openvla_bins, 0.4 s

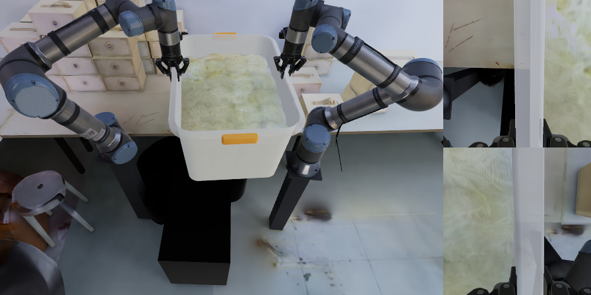R 278 -314 1130, -4 62 78, 100 -3 7, 27. L -198 -293 1101, -2 63 78, 100 -4 6, 27. Camera 1057, 2 -63 -78

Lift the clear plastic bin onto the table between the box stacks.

133 116 139 128 128 128 0 133 114 140 128 128 128 0
